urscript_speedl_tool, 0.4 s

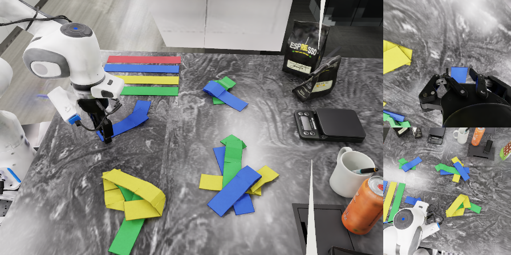R -264 703 689, 0 100 0, -58 0 82, 66. Camera 711, 1 70 72, 100 -1 0

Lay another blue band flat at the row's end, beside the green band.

speedl(in_tool([0.000, -0.001, -0.003, 0.00, 0.01, 0.00]), a=5)
rq_move(189)
